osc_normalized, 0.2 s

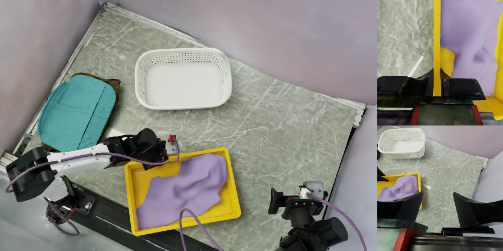R 295 -358 260, 81 39 -44, 43 -90 -2, 86. L 250 45 49, 29 -58 -76, -81 -57 13, 13. Camera 87 -132 1241, 26 12 -96, 41 -91 0

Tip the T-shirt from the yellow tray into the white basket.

[0.000, 0.000, 0.000, 0.000, 0.000, 0.000, -1.00, -0.004, 0.001, -0.001, 0.000, 0.000, 0.000, 1.00]
